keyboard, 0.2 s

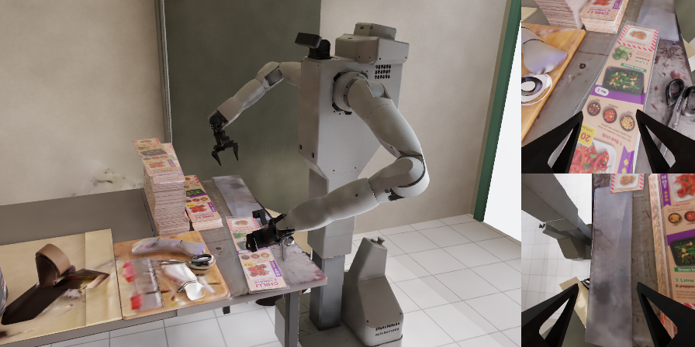R -161 733 2194, 33 84 -44, -93 20 -32, 88. L -14 833 1520, -44 65 62, 83 3 56, 80. Camera 899, 0 34 94, 100 0 0

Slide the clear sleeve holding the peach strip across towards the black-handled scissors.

R> z2 L> a7 f1 w26
